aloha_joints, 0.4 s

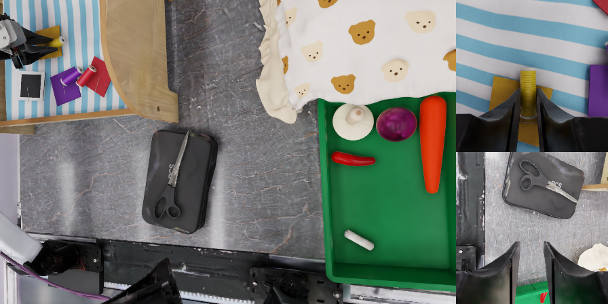R joints 66 53 70 -67 -2 -37, 100 -116 261, 23 60 -77, 92 12 37, 29. L joints 7 140 132 -60 41 77, 560 287 114, 37 -62 -70, -93 -29 -23, 17. Camera 301 -349 675, -1 29 -96, 1 -96 -29
[0.116, 2.439, 2.311, -1.049, 0.710, 1.340, 0.20, 1.151, 0.929, 1.216, -1.167, -0.028, -0.648, 0.34]

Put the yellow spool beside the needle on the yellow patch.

[0.116, 2.437, 2.308, -1.046, 0.710, 1.340, 0.38, 1.151, 0.929, 1.216, -1.167, -0.028, -0.648, 0.34]
